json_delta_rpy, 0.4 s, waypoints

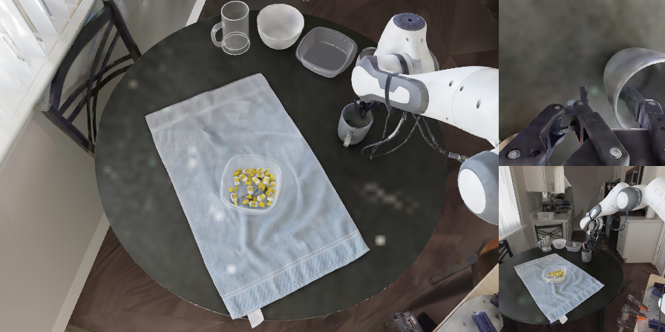R 653 -321 92, 0 0 -100, 15 99 0, 42. Camera 329 394 1116, 35 -29 -89, -64 -77 0

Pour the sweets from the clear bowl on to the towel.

{"arm": {"position": {"x": -1.3, "y": 0.9, "z": 1.0}, "rotation": {"roll": 0.0, "pitch": -0.1, "yaw": 0.2}, "grip": 0.49}}
